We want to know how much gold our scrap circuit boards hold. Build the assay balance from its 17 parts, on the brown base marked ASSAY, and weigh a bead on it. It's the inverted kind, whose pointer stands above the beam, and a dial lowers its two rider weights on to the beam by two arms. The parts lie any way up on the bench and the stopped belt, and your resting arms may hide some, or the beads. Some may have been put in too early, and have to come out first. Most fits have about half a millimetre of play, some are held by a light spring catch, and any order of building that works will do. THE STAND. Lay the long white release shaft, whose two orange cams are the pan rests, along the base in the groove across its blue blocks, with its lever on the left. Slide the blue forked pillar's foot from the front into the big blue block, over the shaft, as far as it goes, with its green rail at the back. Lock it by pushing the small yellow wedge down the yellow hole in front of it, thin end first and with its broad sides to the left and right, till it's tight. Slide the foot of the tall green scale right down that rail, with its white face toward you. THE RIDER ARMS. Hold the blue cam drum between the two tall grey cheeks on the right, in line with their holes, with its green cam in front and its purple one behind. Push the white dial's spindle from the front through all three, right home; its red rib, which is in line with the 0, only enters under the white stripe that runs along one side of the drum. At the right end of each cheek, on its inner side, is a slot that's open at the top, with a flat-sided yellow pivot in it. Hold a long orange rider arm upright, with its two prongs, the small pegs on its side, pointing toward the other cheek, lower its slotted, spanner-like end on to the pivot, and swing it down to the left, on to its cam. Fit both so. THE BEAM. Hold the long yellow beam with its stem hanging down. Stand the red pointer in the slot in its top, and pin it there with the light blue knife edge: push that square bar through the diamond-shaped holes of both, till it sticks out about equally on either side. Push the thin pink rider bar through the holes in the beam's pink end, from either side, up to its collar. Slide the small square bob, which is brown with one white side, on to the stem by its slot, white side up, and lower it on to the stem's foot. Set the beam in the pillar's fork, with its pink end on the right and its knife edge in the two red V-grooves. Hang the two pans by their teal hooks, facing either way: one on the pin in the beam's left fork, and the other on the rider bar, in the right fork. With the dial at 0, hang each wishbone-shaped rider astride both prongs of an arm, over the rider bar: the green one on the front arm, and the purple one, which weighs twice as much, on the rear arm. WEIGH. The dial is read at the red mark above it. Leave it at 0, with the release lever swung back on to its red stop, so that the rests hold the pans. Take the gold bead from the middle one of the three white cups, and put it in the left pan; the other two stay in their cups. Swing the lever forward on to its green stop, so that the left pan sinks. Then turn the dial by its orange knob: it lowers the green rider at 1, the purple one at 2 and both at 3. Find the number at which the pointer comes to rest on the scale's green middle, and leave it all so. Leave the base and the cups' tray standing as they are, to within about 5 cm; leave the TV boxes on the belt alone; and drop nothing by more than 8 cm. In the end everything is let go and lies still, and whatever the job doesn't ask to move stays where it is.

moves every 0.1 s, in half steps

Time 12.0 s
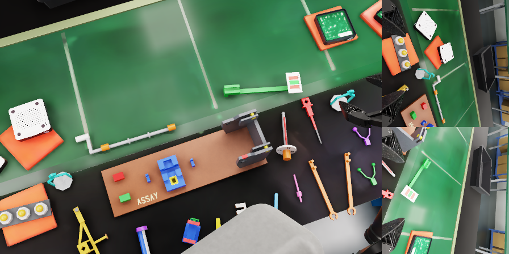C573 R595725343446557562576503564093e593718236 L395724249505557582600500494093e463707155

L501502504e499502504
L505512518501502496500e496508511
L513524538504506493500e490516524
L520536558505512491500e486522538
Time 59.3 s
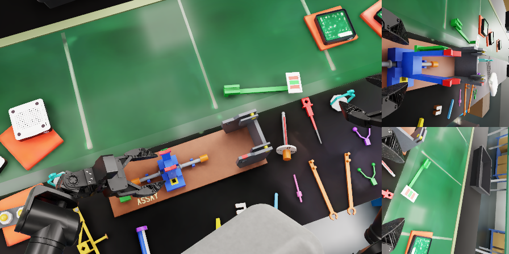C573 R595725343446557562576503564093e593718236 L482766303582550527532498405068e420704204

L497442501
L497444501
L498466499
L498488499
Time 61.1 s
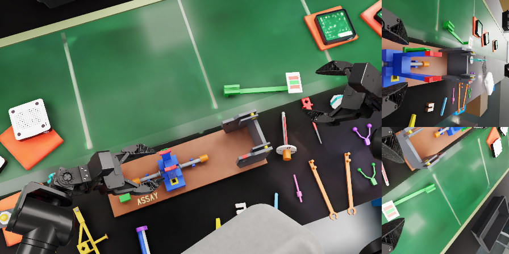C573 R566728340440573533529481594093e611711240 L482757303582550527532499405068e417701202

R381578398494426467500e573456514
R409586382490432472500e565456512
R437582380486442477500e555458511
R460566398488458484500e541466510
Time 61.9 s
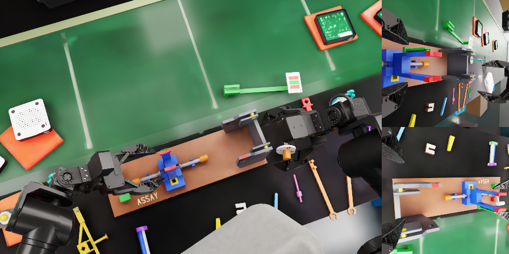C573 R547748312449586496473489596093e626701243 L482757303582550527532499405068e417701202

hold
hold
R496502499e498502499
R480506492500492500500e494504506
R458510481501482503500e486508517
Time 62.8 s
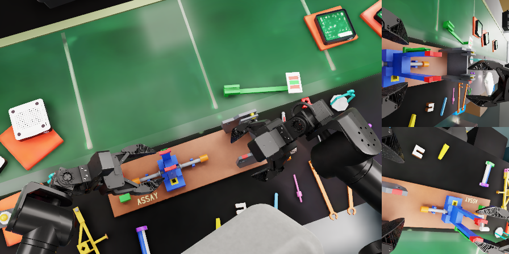C573 R531752303452586484449487585093e620704251 L482757303582550527532499405068e417701202

R418530433505450497500e463510551
R424532426506444495500e460508555
R438538424509442492500e460502557
R452540425511444491500e461498557
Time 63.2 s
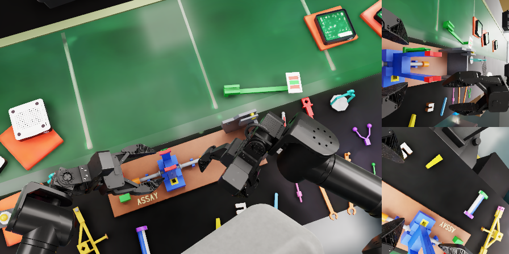C573 R516760287466590471417486554093e612705263 L482757303582550527532499405068e417701202

R471542426510444488500e463494553
R488544436510444486500e463492551
R502546446511448485500e466488548
R515544457511454485500e472486544
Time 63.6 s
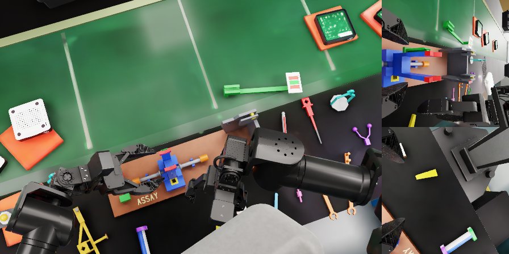C573 R514769275485594469403492522093e606703272 L482757303582550527532499405068e417701202

R523538467510460486500e476486537
R524532478510466488500e481488528
R519524487507476490500e485492521
R511514493504486495500e490494514
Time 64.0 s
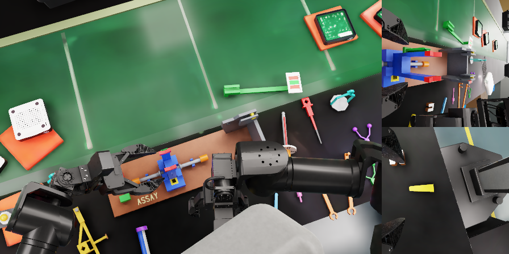C573 R519776270501596473400500497093e602701278 L482757303582550527532499405068e417701202

R503504499501494498500e496498505
hold
hold
hold
hold
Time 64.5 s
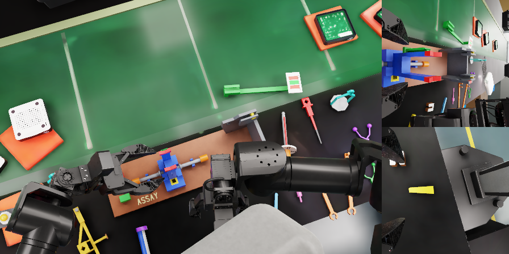C573 R519776270502596474400501495093e602701278 L482757303582550527532499405068e417701202

hold
hold
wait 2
R503504499500500500460
R503508497500500500460
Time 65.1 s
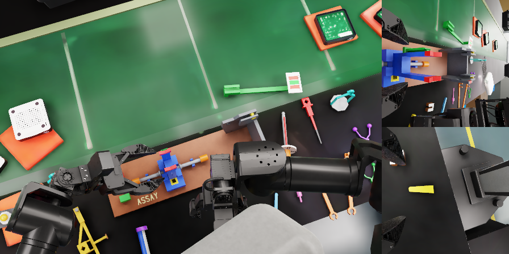C573 R519776270502596474400500495079e602700279 L482757303582550527532499405068e417701202

R503508497500500500460
R506508495500500500460e502490513
R505510497500498500472e502486515
R506506500501498498483
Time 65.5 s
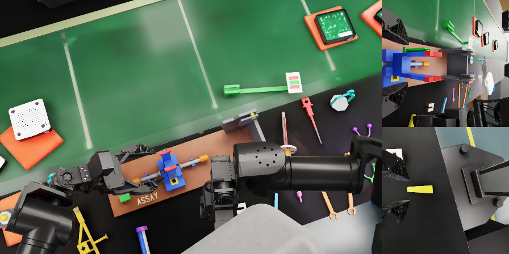C573 R519778269502596473400500495032e602699280 L482757303582550527532499405068e417701202

R504506499501500498493
R503508497
R501510496
R499512496e499492510
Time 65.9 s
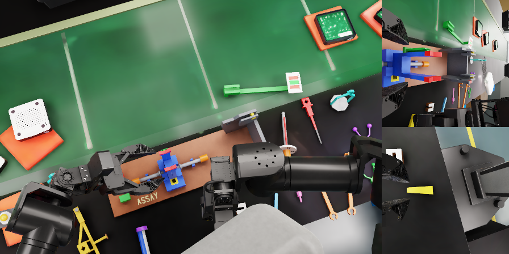C573 R519779269502596474400500495028e602699280 L482757303582550527532499405068e417701202

R502512494e498490512
R504510499
R506510500
R504510499
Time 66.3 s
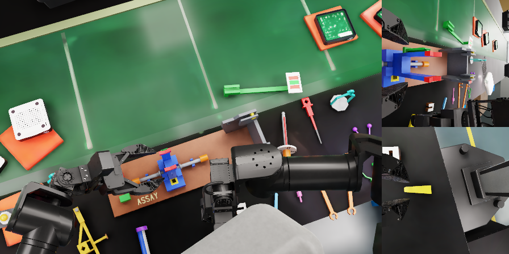C573 R519780268502596473400501495028e601698282 L482757303582550527532499405068e417701202

R503510497
R501512496
R502512494
R502510494
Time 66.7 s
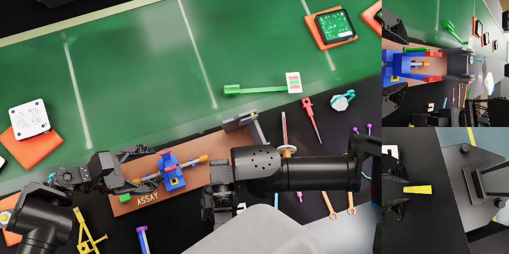C573 R519782268502596474400501495028e601699281 L482757303582550527532499405068e417701202

R502510494
R502510494e498494506
R502508494e500494508
R504502499
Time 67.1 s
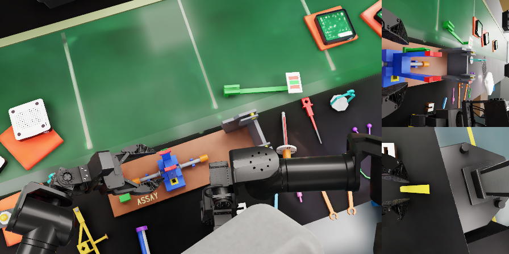C573 R519784267502596474400501494028e600698282 L482757303582550527532499405068e417701202

R504502501
hold
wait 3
R502500501500500500472
R500500500500500500472
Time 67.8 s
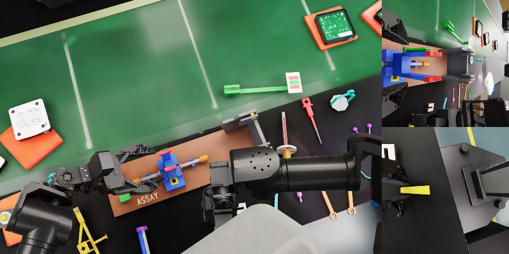C573 R520784268502596474400501495015e601698282 L482757303582550527532499405068e417701202

R500500500500500500482
R500500500500500500490
R500500500500500500490
R500500500500500500490
R500496500
R500492500
R500488500
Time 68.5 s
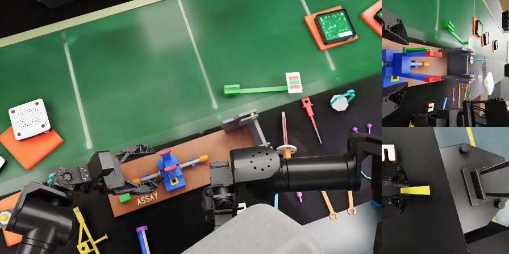C573 R520783267502596474400501495011e601698282 L482757303582550527532499405068e417701202

R500488500
R497476501
R499462502
R497474503
